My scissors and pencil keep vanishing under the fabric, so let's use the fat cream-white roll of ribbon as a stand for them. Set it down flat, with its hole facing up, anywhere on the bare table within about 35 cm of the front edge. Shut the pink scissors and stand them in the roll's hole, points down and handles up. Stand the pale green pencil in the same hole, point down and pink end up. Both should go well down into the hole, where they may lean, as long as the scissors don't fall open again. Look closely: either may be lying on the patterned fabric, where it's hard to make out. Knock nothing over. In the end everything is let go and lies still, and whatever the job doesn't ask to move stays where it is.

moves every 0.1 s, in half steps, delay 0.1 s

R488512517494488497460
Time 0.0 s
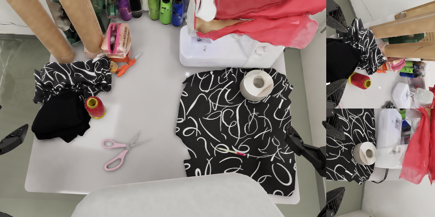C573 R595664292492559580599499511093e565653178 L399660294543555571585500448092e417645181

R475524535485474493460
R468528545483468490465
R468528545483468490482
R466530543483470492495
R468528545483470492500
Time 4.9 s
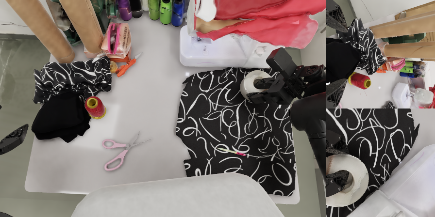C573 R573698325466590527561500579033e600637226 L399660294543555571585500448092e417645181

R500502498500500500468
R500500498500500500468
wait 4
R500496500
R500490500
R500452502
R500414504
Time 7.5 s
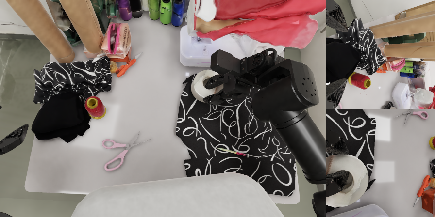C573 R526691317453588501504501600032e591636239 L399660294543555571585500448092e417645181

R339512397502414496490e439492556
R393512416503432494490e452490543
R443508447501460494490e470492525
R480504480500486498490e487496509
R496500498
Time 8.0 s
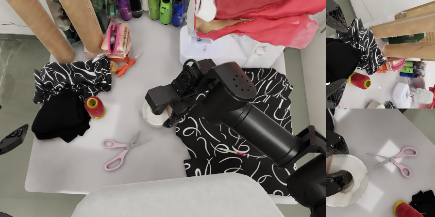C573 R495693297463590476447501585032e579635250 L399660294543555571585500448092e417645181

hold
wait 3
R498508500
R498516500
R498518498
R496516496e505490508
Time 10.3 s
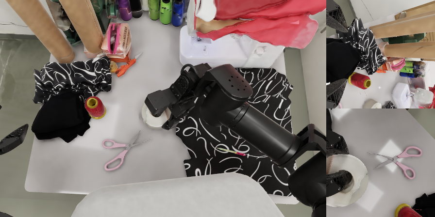C573 R494699297463590477447500585037e579634251 L399660294543555571585500448092e417645181

R500500500500500500505
hold
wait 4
R509466505
R517430510
R518410518502500500479
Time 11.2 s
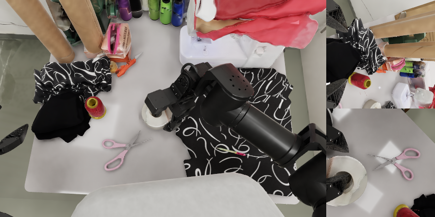C573 R495695296463590476446501584045e580633251 L399660294543555571585500448092e417645181

R514414517502500500479
R505450510502500500484e516470519
R503482508502502500494e513480511
R506500501
hold
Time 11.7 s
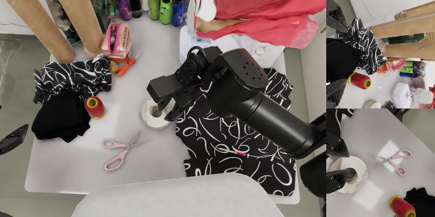C573 R497682299463590477447500585025e584627255 L399660294543555571585500448092e417645181

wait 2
R506502499e508500495
R522512498500506504500e525498486
R542524494499514506500e549496471
R567538488498520504500e568490457
R582544480498524504500e583484444
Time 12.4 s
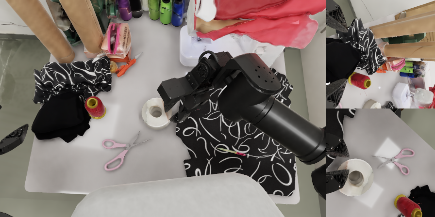C573 R503685298459589480453498588025e591625250 L399660294543555571585500448092e417645181

R600546470496530504500e592476429
R611546461496534504500e594464417
R618542450496536502500e594452409
R619536442496538500500e585442403
R619528438496540496500e573434403
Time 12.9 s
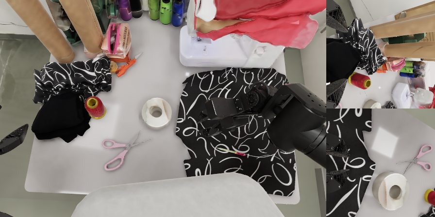C573 R529695291450586493482498598025e613616231 L399660294543555571585500448092e417645181

R616522435495540494500e559428406
R606514434495538494500e548426411
R594510437495534492500e533430423
R577504446497528492500e522440438
R556500458497520494500e514452452
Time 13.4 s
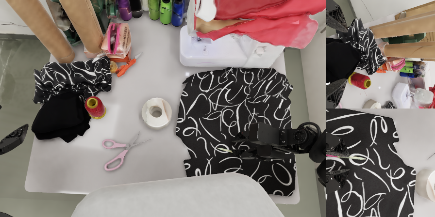C573 R557699276455589508517500599025e626600210 L399660294543555571585500448092e417645181

R534500473498512496500e507472473
R513502487e503490490
R501502494
hold
hold
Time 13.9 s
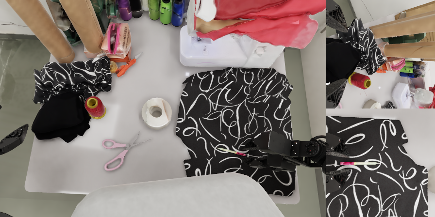C573 R563699272457590510524501597025e628594204 L399660294543555571585500448092e417645181

hold
R500504502
R500508502
R500512502
R498514500
R498514498
R498514498
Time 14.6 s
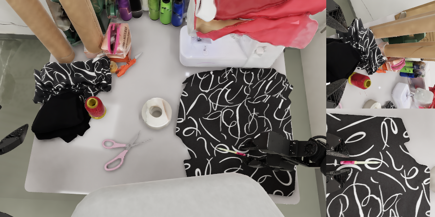C573 R563701272457590510524500597025e628595204 L399660294543555571585500448092e417645181

R500514498
R500514498
R500514498
R498514498
R498514498
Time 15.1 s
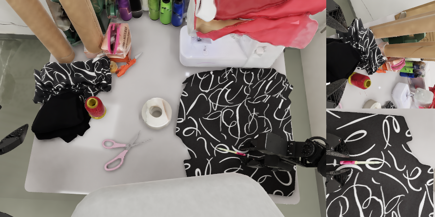C573 R563704272457590510524500597025e628596205 L399660294543555571585500448092e417645181

R500500500
R500500500
hold
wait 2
R500502500500500500476
R500502500500500500476
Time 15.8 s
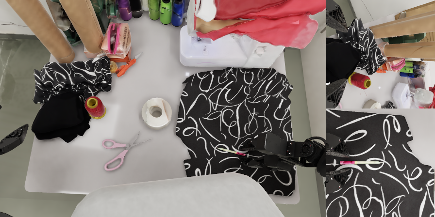C573 R563705272457590510524500597021e627597205 L399660294543555571585500448092e417645181

R502502498500500500484
R502502496498500500495
R500498496498500500495
R500494496500500500495
R500454498
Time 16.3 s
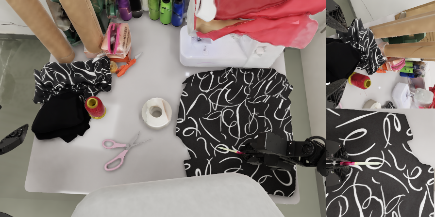C573 R563704272457590510524500597006e628596205 L399660294543555571585500448092e417645181

R500416500
R499392514
R499388512
R499430512
R499474512
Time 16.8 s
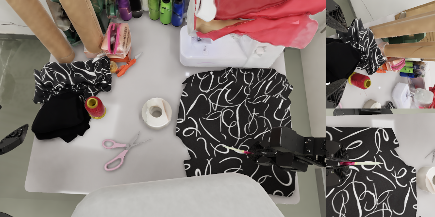C573 R563685271457590510524501597006e629587200 L399660294543555571585500448092e417645181

R500494504
R498494502
R498496504
R498496504
R500496504
R500498504
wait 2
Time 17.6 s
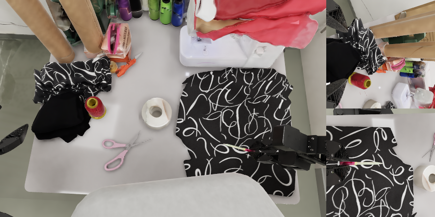C573 R563683272457590510524500597006e629586200 L399660294543555571585500448092e417645181

hold
R496500504e500504504
R487500511504494500495e499510510
R472502525510486499495e498520520
R457504534514480499495e497530532
R442504542518474498495e494536545
R428500549522468498495e491536555
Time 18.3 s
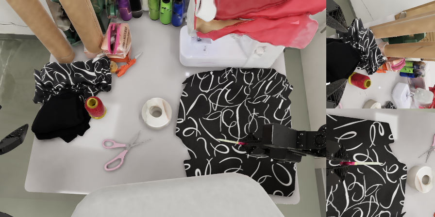C573 R556683279457589514513491599006e628591206 L399660294543555571585500448092e417645181

R417496554528462495495e486536568
R405494555531456493495e481534578
R395490554533450491495e474528589
R390484551537446486495e465518598
R390480547540444482495e460506602
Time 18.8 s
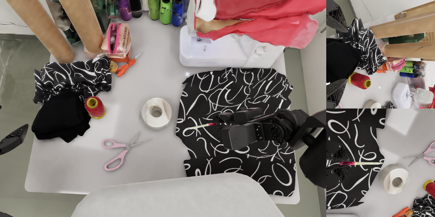C573 R533681294456587523474464589006e623598225 L399660294543555571585500448092e417645181

R389478539542440478495e452492605
R393478532546438475495e444478604
R400480526547436471495e437466600
R411484519547438467495e433456593
R425486515549440465495e430446583
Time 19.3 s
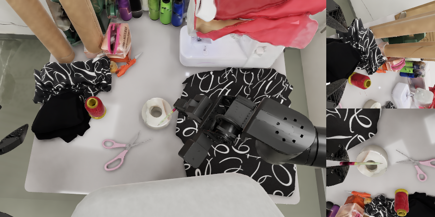C573 R505675304459584536425446540006e609595250 L399660294543555571585500448092e417645181

R439490510549440463495e429438573
R455496508547444463495e428436561
R467498511545448464495e430436549
R479500510541454464495e433438539
R487500513537460466495e439442530
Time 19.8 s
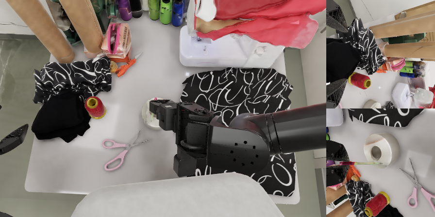C573 R490672307462577551408471475006e592580267 L399660294543555571585500448092e417645181

R495500513531464471495e448448519
R501500512526472475495e459458512
R505500510518480482495e469470507
R504504504511488489495e482482504
R504504504504496496495e492494503
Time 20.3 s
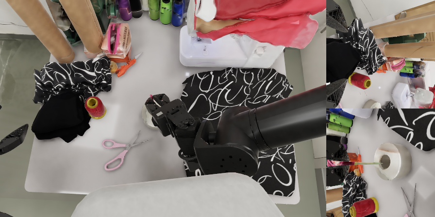C573 R489671309463572559415498448006e580570271 L399660294543555571585500448092e417645181

R504504500
hold
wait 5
R500514504
R499526506
R498542500
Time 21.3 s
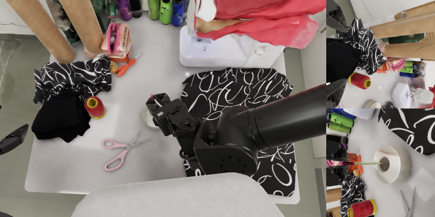C573 R489673310463572559415500447006e579570272 L399660294543555571585500448092e417645181

R498544498
R500542496e506548503
R498532498e510544499
R498520498
R498514500
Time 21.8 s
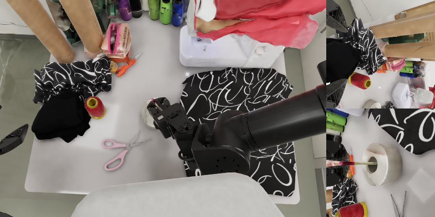C573 R489682310463572559415500447006e579579273 L399660294543555571585500448092e417645181

R498514502
R498516500
R498514498e510528497
R498514498e512530495
R498512500
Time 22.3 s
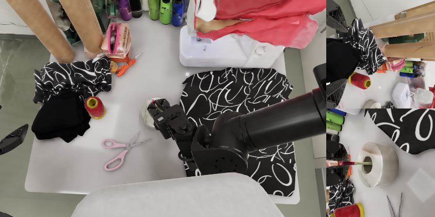C573 R490685310463572559415500447006e580583273 L399660294543555571585500448092e417645181

R496508500
R498504500
hold
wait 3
R498500500500500500515
R498500500500500500515
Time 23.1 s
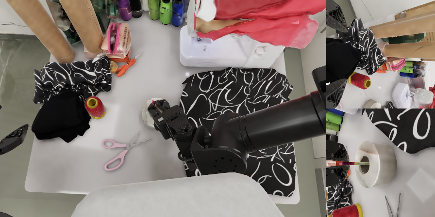C573 R489687310463572559415500447007e580585272 L399660294543555571585500448092e417645181

R498500500500500500512
R498500500500500500505
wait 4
R502496498
R504494496
R512452481
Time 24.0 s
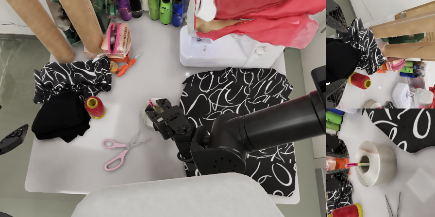C573 R489687310463572559415500447020e581584272 L399660294543555571585500448092e417645181

R521410468
R546402475
R573416487
R590428491502502500540
R589428489502500500540
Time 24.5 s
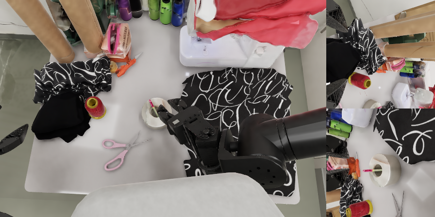C573 R501668304463572559415500447025e595570263 L399660294543555571585500448092e417645181

R587428490502500500540
R588426494502502500540
R587426490500502500533
R588424492502502500521
R586422494504502500509
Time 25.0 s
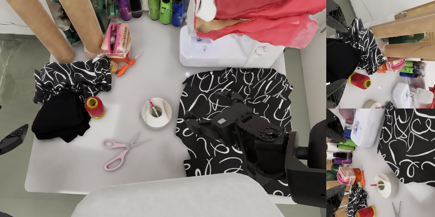C573 R523651300463573558415500447087e615558237 L399660294543555571585500448092e417645181

R586422494
R548448501
R513476509
Re504510496
hold
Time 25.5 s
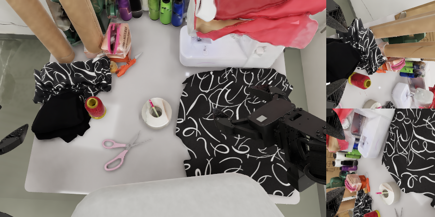C573 R536639299464572560415501447093e624561216 L399660294543555571585500448092e417645181

hold
hold
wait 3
L508506501498502502500e498498500
L529520505494508505500e490494497
L559538506489518511500e480490496
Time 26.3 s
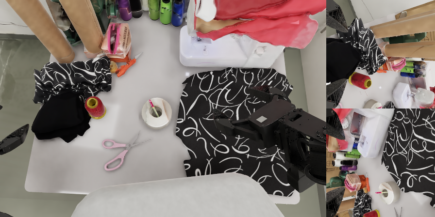C573 R536639299464572559415501447093e625562216 L400661294543556570585501447092e416644181

L587554502485528515500e473484495
L612566493483534516500e469480493
L628574478482538518500e465476491
L640576456481542516500e465474489
L643572438483544514500e467472487
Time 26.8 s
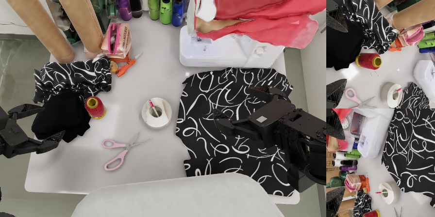C573 R536639299464572559415501447093e625562216 L423677292549572550568504427092e409640179

L635564425487542511500e469472487
L623550420489538507500e471472489
L603538420488532505500e475476492
L578526434492524503500e481482494
L550514457496516500500e489488495
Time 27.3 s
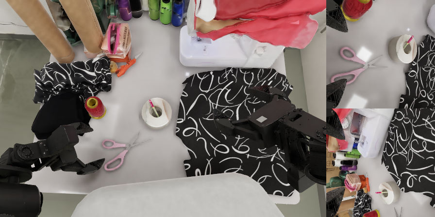C573 R536639299464572559415501447093e625562216 L452690275553581526542501409092e402634177

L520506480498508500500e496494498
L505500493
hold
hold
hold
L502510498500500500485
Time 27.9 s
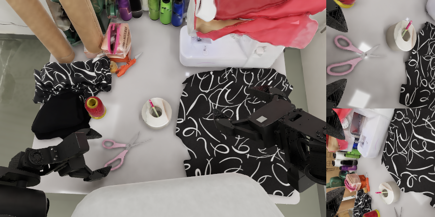C573 R536639299464572559415501447093e625562216 L456691271554581522538500407092e401633176

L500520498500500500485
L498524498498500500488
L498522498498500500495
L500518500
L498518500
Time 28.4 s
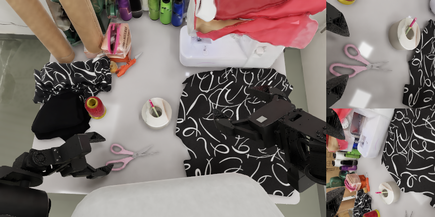C573 R536639299464572559415501447093e625562216 L456695271554581521537500407078e401633176

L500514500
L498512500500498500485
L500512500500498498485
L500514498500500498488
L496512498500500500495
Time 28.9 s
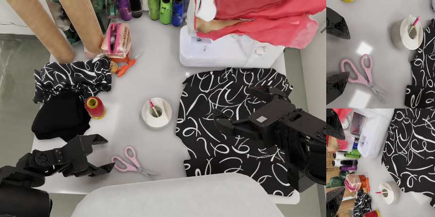C573 R536639299464572559415501447093e625562216 L456698271555581522537500407066e402633176

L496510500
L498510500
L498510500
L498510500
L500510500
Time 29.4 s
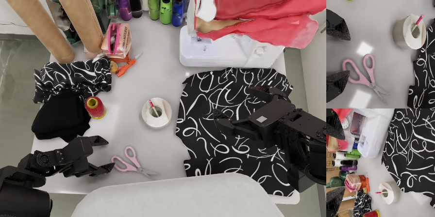C573 R536639299464572559415501447093e625562216 L456701271555581521537500407063e402633175

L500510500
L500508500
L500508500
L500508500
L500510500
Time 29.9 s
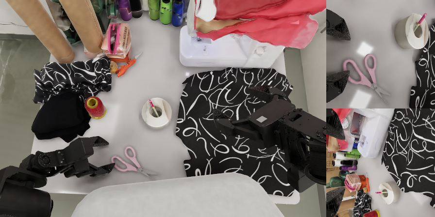C573 R536639299464572559415501447093e625562216 L456703270555581521537500407063e402633175

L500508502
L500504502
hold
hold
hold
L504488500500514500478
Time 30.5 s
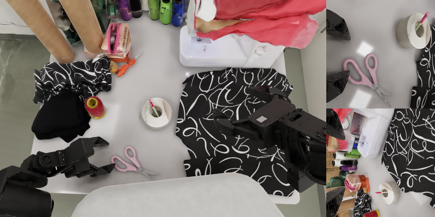C573 R536639299464572559415501447093e625562216 L456704270555581521537500407063e402633176

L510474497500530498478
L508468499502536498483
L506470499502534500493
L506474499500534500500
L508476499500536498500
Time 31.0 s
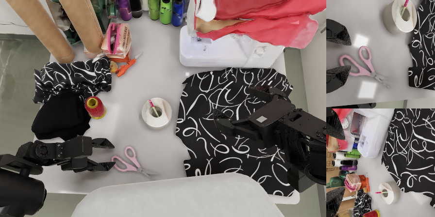C573 R536639299464572559415501447093e625562216 L459697269560580505511499401042e394632184

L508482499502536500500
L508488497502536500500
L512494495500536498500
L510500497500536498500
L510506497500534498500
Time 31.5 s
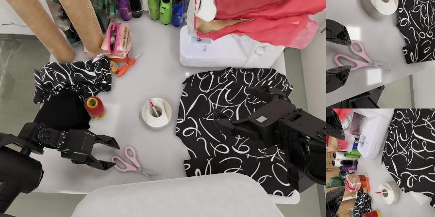C573 R536639299464572559415501447093e625562216 L462693267561578486478499402041e387632198

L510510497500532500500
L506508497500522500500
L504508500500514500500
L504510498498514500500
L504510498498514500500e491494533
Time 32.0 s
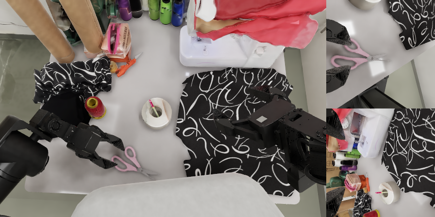C573 R536639299464572559415501447093e625562216 L464695267557578473457500409041e384633209

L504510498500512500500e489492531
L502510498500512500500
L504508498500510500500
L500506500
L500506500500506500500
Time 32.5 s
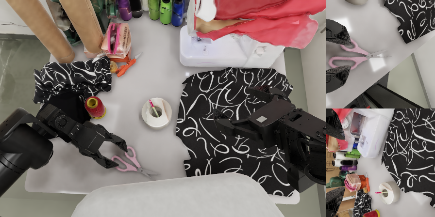C573 R536639299464572559415501447093e625562216 L465697266555577467449500414041e384633215

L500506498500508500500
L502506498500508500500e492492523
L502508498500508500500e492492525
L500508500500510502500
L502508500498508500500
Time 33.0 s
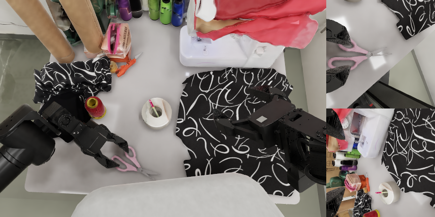C573 R536639299464572559415501447093e625562216 L466699266553577464443500418041e383633219

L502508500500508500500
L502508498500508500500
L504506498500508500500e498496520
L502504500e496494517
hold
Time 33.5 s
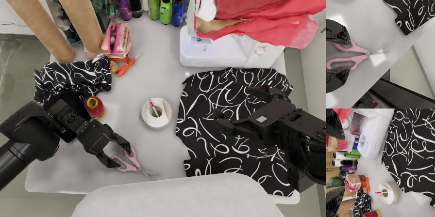C573 R536639299464572559415501447093e625562216 L467700265550577460438500422041e384633223

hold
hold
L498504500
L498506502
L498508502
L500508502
